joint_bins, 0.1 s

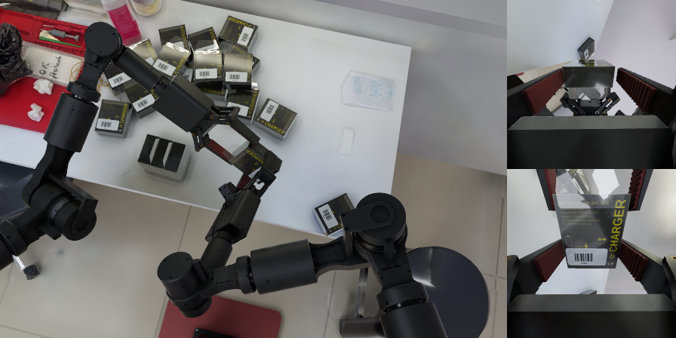R joints -7 94 5 -88 23 113 55, 486 -55 157, 87 -13 -48, 35 -52 77, 74. L joints 15 102 -128 -46 -41 104 -43, 497 -16 182, -29 -85 -44, 35 -52 78, 84. Camera 208 -105 1130, 26 6 -96, 23 -97 0

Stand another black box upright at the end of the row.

128 128 128 128 128 128 128 204 129 129 128 127 128 127 128 239
